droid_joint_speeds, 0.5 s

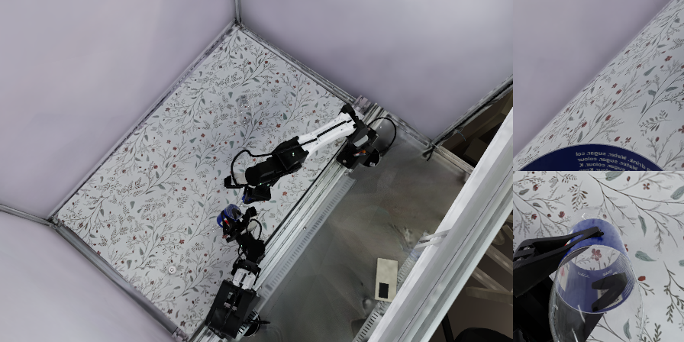R joints 69 114 118 -57 -1 32, 177 83 245, 20 56 -80, 65 -69 -32, 29. L joints -75 84 12 64 -54 33, 207 150 151, 93 -35 -6, -31 -71 -64, 50. Camera -31 298 1497, 18 -23 -95, -79 -62 0

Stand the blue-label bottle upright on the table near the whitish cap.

[0.00, -0.01, -0.01, 0.00, 0.01, -1.83, 0.81, 0.00, 0.01, 0.00, 0.01, -0.01, 0.00, 0.60]
